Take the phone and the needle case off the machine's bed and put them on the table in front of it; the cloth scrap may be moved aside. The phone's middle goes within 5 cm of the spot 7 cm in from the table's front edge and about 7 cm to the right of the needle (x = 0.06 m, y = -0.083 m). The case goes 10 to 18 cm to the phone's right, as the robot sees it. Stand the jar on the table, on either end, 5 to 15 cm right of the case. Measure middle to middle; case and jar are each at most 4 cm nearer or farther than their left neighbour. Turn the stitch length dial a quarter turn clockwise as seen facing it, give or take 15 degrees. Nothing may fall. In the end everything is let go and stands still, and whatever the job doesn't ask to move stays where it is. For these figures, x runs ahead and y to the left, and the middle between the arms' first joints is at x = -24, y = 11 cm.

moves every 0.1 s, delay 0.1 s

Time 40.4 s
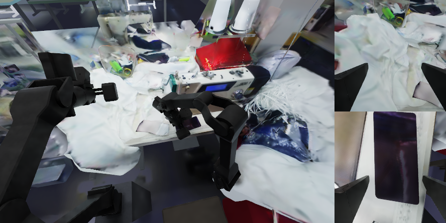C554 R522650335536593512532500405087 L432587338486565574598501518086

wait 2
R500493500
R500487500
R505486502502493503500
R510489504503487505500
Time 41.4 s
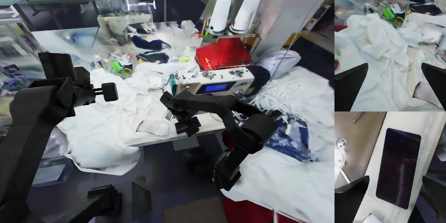C554 R527643337525594525553509415087 L432587338486565574598501518086

R512490505508484502500
R512490505508484501500
R513489505509484499500
R513489504509485498500
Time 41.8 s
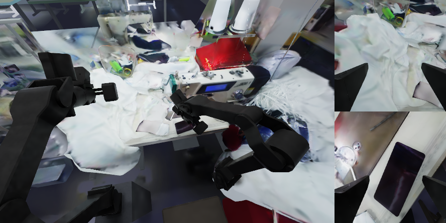C554 R532639338515591539570518431087 L432587338486565574598501518086

R513489504510485496500
R513489505510485495500
R514490505511486495500
R514489505512487494500
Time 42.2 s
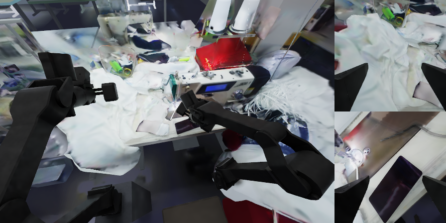C554 R537634340509584554584523450087 L432587338486565574598501518086

R513489504512488492500
R513488505511488491500
R514489505512489490500
R514489505512489490500
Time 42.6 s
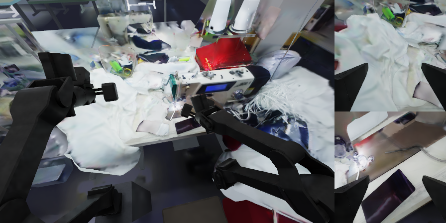C554 R543629342507571570594519471087 L432587338486565574598501518086

R512489504512490489500
R513488504513491488500
R513489504513492486500
R514489504513493486500
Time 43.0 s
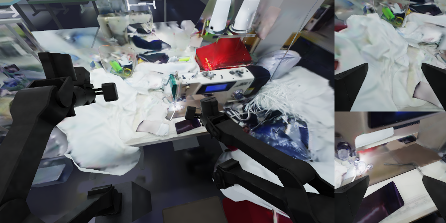C554 R548625343507557582599507487087 L432587338486565574598501518086

R508493503507496491500
R503498501502498497500
hold
hold
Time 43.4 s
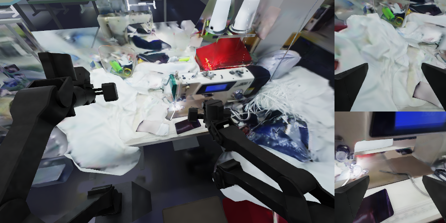C554 R550624344507551586600500491087 L432587338486565574598501518086

hold
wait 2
R500500501
R501501505501501500500
R501500510
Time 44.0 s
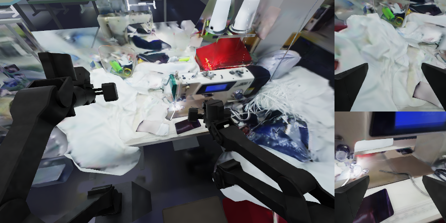C554 R550624344507551586600501491087 L432587338486565574598501518086

R502502515502500501500
R502503519503500501500
R503505523504500501500
R506506525504501501500
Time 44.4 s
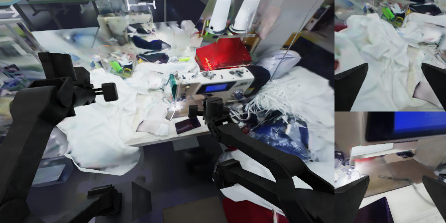C554 R551625351508548588600502490087 L432587338486565574598501518086

R508507527505501501500
R510509527505500500500
R512510527506500500500
R514512525506501499500
